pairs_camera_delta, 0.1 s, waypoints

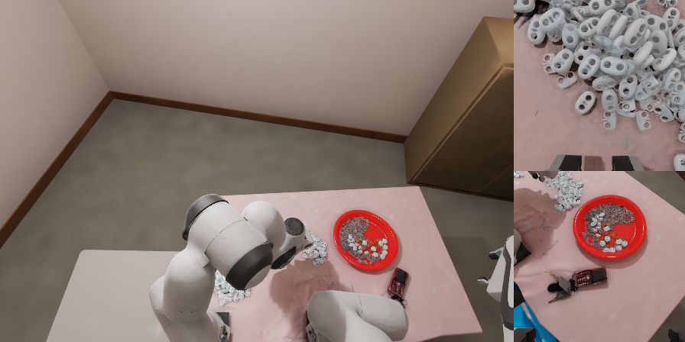R 657 275 802, -22 36 90, 66 -63 41, 78. L 125 343 1154, 2 58 82, 92 -32 21, 19. Camera 1199, -2 -57 -82

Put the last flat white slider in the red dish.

R: position x=-1 y=+0 z=+1 rotation rx=+0.3 ry=-0.1 rz=+0.1 | L: position x=+5 y=+0 z=+5 rotation rx=+0.5 ry=+0.2 rz=-0.2 grip=+2
